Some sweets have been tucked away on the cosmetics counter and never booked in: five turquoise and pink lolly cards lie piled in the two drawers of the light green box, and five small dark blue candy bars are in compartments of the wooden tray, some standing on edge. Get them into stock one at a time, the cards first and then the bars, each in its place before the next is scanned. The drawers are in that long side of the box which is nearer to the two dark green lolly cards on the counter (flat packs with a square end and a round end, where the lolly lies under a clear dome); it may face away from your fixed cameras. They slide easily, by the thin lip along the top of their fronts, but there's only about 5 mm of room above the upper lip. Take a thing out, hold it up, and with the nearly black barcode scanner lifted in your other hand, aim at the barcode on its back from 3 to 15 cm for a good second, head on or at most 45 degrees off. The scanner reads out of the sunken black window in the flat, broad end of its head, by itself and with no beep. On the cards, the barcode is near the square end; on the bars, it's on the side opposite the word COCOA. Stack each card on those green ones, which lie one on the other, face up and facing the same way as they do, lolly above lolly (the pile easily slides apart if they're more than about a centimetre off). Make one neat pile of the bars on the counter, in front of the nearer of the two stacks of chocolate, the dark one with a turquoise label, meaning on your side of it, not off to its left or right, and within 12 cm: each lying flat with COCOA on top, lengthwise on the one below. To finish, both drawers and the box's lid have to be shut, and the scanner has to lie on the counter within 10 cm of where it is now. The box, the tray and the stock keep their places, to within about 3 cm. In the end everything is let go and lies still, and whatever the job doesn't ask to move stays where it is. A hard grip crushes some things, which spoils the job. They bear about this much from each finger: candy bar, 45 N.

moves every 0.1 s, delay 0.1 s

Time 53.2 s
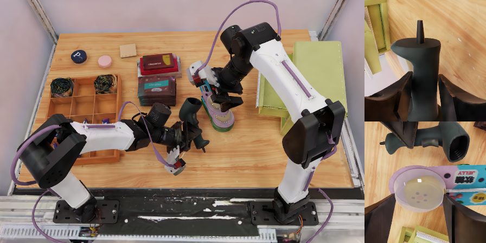C561 R522686366450586488475499597064 L509719356580560500441580488035

R499502503
R500502503
R500502502
hold
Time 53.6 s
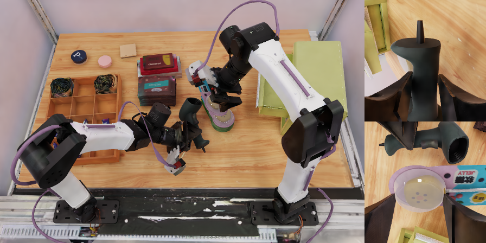C561 R521687367451586487475500597064 L509719356580560500441580488035

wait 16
R509512505502499495490
R517524510503498490490
R517525511503498490490
R522534513504497487490
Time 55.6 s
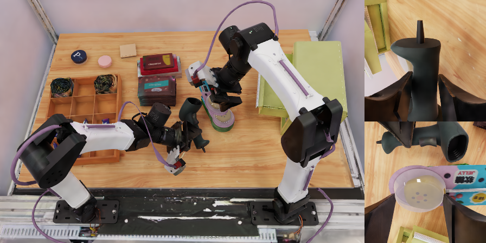C561 R523690367454588489474499597064 L509719356580560501441580488035

R524539517505496484490
R525541517505496484490
R525544519505496483490
R525547521505496483490
